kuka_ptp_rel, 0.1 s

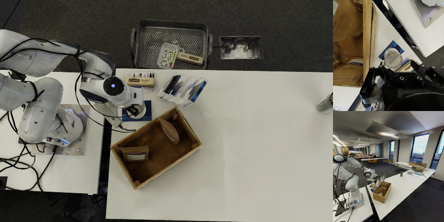R joints -14 -32 37 -172 38 141 -58, 293 89 163, 2 8 -100, -73 68 4, 88. Camera 485 -289 1517, -1 26 -97, 100 4 0

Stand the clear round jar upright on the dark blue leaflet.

PTP_REL {A1 -0.66, A2 -1.48, A3 -0.29, A4 1.66, A5 -1.47, A6 -3.36, A7 0.66}
